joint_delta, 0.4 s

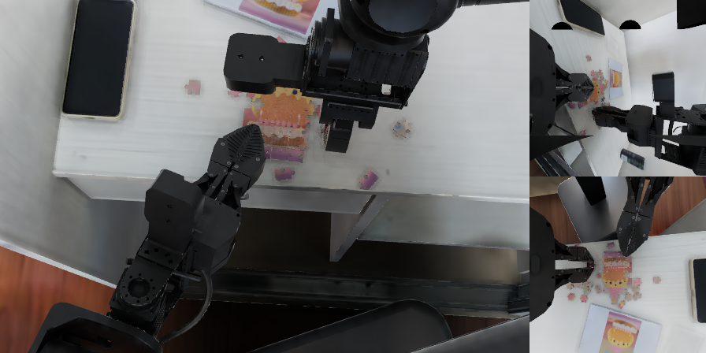R joints -82 -37 97 -103 -101 75 -21, 366 -127 31, 0 -1 -100, 91 -42 0, 14. L joints 17 23 -26 -126 6 32 -9, 378 -21 56, 67 -60 -44, -66 -75 0, 0. Camera 149 33 797, 24 -7 -97, -30 -95 0

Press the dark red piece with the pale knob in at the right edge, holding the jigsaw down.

R498501500502501498501497 L500499499500499500500500
